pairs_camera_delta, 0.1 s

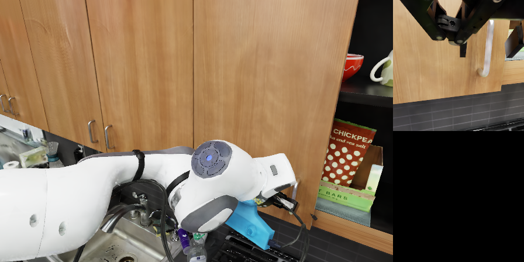R 216 180 672, 57 40 72, 67 28 -69, 53. Camera 1034, 0 -93 -37

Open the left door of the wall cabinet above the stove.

position x=+22 y=+3 z=+15 rotation rx=-0.3 ry=+0.9 rz=+0.1 grip=-4
